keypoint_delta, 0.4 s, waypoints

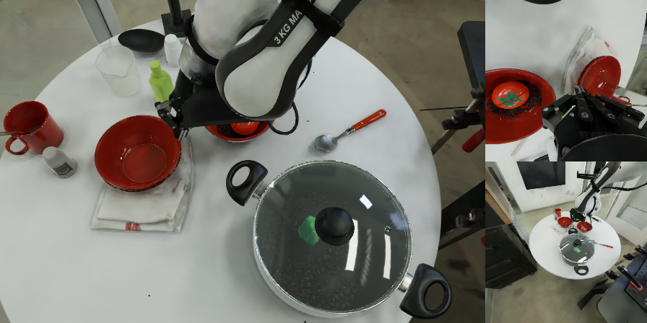R -132 591 366, -38 91 -17, -84 -42 -35, 1. Camera 667, -2 89 46, 100 2 0

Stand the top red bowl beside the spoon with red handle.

R501457500495497499503501503
